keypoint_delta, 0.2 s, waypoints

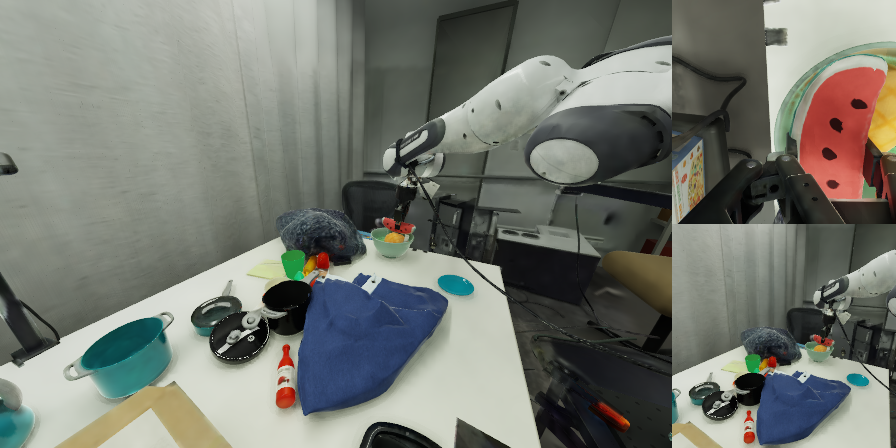R 252 291 818, -6 99 15, -52 9 -85, 46. Camera 410, 0 33 94, 100 1 0

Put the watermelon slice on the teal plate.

R500453497479504465520497532
